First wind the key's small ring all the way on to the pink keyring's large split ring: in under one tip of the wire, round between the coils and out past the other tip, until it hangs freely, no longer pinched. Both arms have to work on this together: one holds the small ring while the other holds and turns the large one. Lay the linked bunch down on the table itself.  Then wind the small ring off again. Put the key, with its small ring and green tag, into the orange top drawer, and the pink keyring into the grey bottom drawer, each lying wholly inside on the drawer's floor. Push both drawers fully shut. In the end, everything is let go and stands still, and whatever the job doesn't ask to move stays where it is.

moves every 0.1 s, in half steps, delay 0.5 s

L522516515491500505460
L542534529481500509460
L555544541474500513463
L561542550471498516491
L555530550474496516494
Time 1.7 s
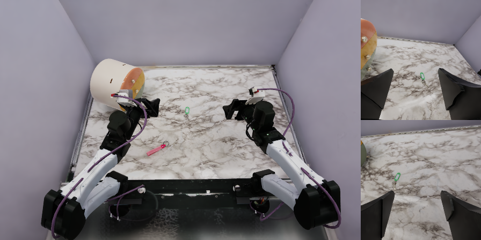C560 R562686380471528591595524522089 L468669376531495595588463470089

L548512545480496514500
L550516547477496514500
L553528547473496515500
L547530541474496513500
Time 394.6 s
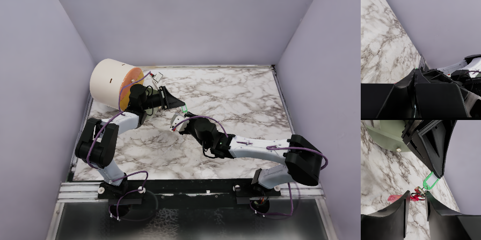C560 R507686366444526579545429555029 L505679379595500530514413453002

R494508494
R494508494
R494508494
R494508494
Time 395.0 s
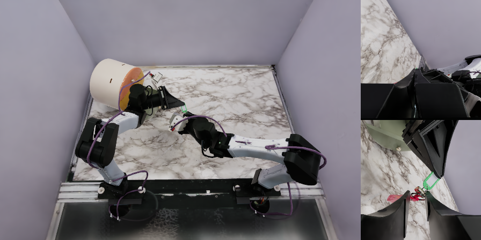C560 R506687366445527579544429555029 L505679379595500530515413453002

R494506494
R494506494
R494506494
R496506496
R496506496
R496504496
R496504496
R496504496
R496504496
R497504497
R497502497
R497502497
R497502497
R497502497
R497504497
R497502497
R497502497
R497504500498496504490 L501494499515498505498
R499506501497496508490 L503490494529498511498
R498508504495494510490 L505486490542498515498
R500508506497492514490 L505482487552498517498
R498506510498492516490 L503478486558498517498
R498506510500494517490 L505478485562498519498
R498506513500496514490 L506476480566500520498
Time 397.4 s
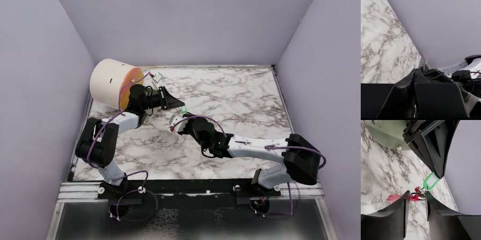C560 R506687366445528579543429555029 L505680379595500530515414451002

R500506514501496516490 L508476479567500522498
R498504516500496514490 L509478478565502519498
R500504514500496514490 L509480475559504519498
R500504511498496513490 L511482473556508516498
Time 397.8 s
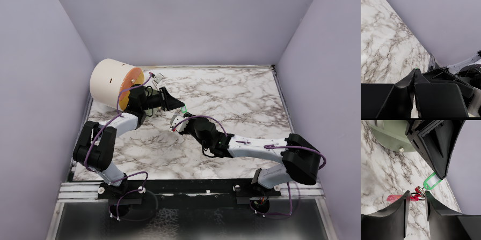C560 R506688367441526577544431557029 L505679378595501531522427435002

R500502511500496511490 L511482471553508516498
R500500511500498511490 L514480468555510514498
R501498513500498511490 L514480468556510516498
R501494513500498511490 L512480469546512511498
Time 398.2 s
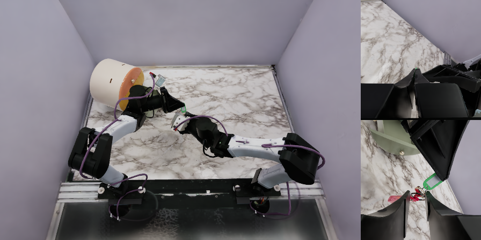C560 R505689368439524576546433558029 L505678377594502534530448420002

R501494510500498511490 L512480472535514508498
R503492509500500508490 L512482475525514504498
R504494507500500508490 L512482475518514502498
R504492507501500507490 L512482475517514500498
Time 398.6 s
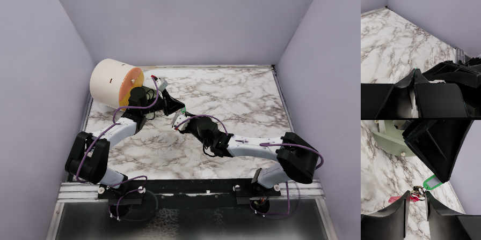C560 R505690369438523575547434559029 L505678375593503536535467413002

R504492507501502507490 L512482475517514500498
R503492506 L511482476514514500498
R504494504 L509484478510514499498
R504498504 L510488479506514497498
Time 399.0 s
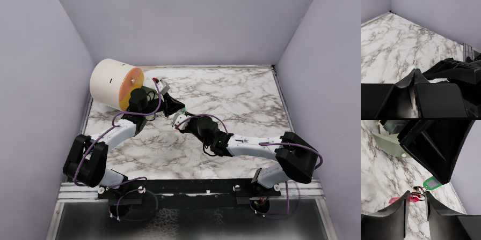C560 R505690369437523574547435560029 L505677375593503537536475410002

R506500503 L510492482503512497498
R506502503 L509492483500510497498
R506502503 L509492483500510497498
R504502502 L507494485499508499498
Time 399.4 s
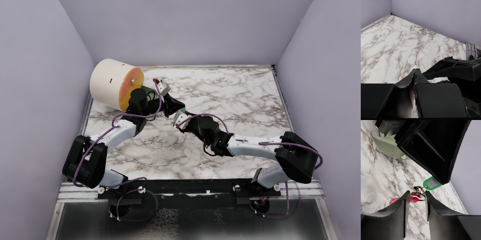C560 R504689369436520574549437560029 L505676375593502536536481409002

R504502502 L507496487497506497498
R506502503 L506498489496506498498
R504502502 L506498489496506498498
R504502502 L505498490496506498498
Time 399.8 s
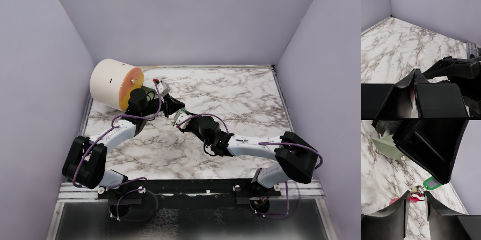C560 R505689370436520574549437560029 L506676374594501535534483408002

R504502502 L505498490496506498498
R506502503 L505498490496504498498
R506502503 L505500490496504498498
R503502503 L503500492
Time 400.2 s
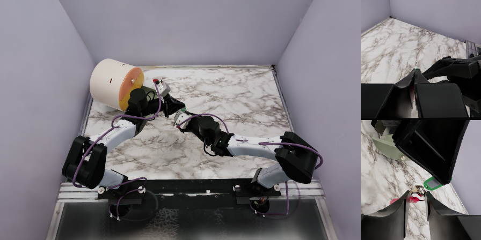C560 R505689369435520574549437560029 L506675374594501534534483407002

R503504503 L504500493
R503504503 L504502493
R503504503 L504500493
R503504503 L504502493
R503504503 L504502493
